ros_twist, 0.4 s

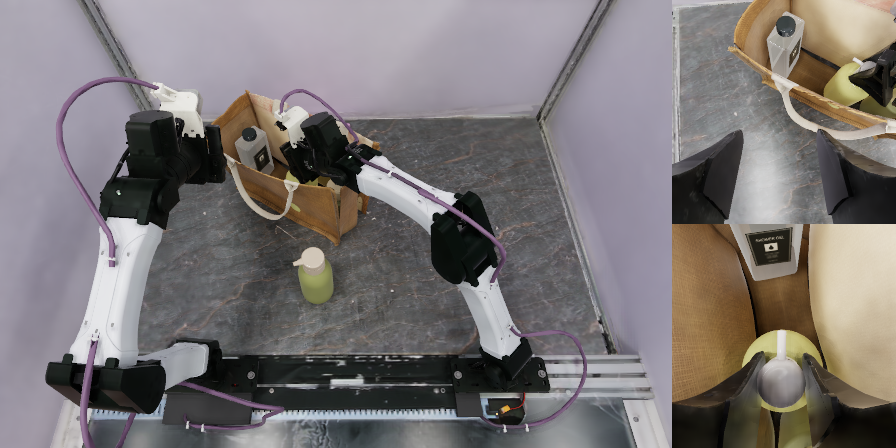R 451 125 174, 57 60 -56, 72 -69 -1, 29. L 338 277 346, 86 -8 -51, -10 -100 0, 61. Camera -171 18 979, 50 2 -87, 0 -100 -2

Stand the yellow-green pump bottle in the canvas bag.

right_twist: {linear: {x: -0.001, y: 0.000, z: 0.002}, angular: {x: 0.01, y: 0.00, z: 0.00}}
right_gripper: {position: 0.000}
left_twist: {linear: {x: 0.000, y: 0.000, z: 0.000}, angular: {x: 0.00, y: 0.00, z: 0.00}}
left_gripper: {position: 0.061}
